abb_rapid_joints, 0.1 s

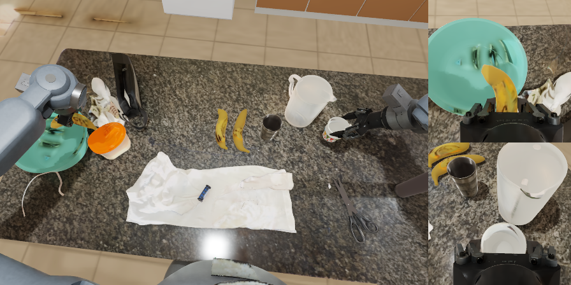R joints -124 -31 72 77 64 -17 -48, 568 -339 126, 26 41 -87, 86 -51 2, 73. L joints 143 15 -113 -97 -156 -16 -85, 483 532 165, 20 39 -90, 97 -17 15, 36. Camera 122 31 886, 41 4 -91, 11 -99 0
T_ROB_R: MoveAbsJ [-124.0,-30.7,71.6,77.2,64.1,-17.5,-47.8], vmax, fine, tool0;
T_ROB_R: g_MoveTo 73.3;
T_ROB_L: MoveAbsJ [143.3,14.5,-113.0,-97.0,-155.7,-15.9,-85.4], vmax, fine, tool0;
T_ROB_L: g_MoveTo 36.2;

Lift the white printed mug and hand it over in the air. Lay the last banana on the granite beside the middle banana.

T_ROB_R: MoveAbsJ [-117.6,-22.9,71.8,96.8,67.5,-30.1,-35.5], vmax, fine, tool0;
T_ROB_R: g_MoveTo 32.3;
T_ROB_L: MoveAbsJ [143.0,15.2,-113.4,-105.8,-155.8,-14.0,-85.0], vmax, fine, tool0;
T_ROB_L: g_MoveTo 34.1;
